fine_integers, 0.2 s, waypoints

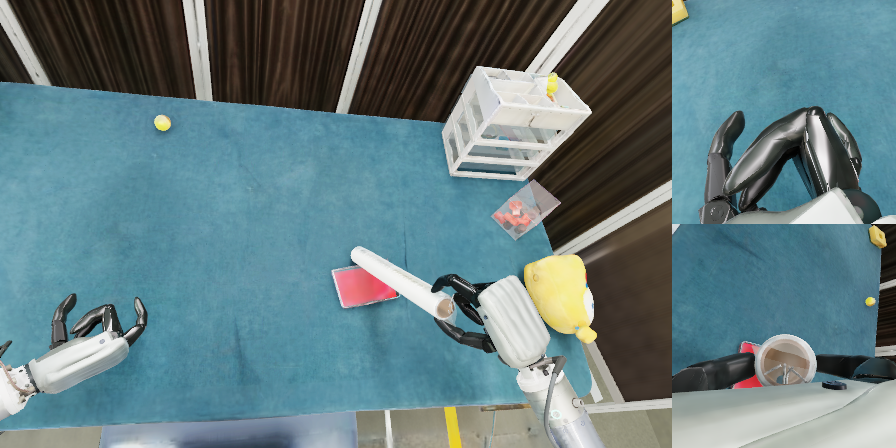R 294 -280 237, 26 74 -62, 72 28 64, 35, tips -6 96 113, -21 127 137, -23 80 86, -37 79 74, -49 78 59. L 320 200 122, 78 18 -60, 5 -97 -22, 75, tips 29 80 126, 43 143 136, 40 80 83, 47 80 63, 64 78 55. Camera 134 -27 753, 47 -18 -86, -3 -98 19
29403,-27951,23679,-12531,-24124,-13093,3542,-607,9586,11339,-2054,12691,13729,-2277,8042,8570,-3729,7871,7449,-4885,7823,5942,32039,19959,12184,-26246,708,-12785,7500,2942,8035,12644,4347,14295,13625,3998,7997,8264,4742,7961,6258,6423,7789,5546

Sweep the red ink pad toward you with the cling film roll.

26421,-29349,23617,-12252,-24022,-13223,0,-613,9575,11363,-2053,12668,13724,-2277,8042,8570,-3729,7871,7448,-4884,7824,5941,32034,19964,12156,-26243,718,-12770,7248,2948,8014,12663,4342,14326,13624,3998,7997,8263,4742,7961,6258,6423,7789,5546
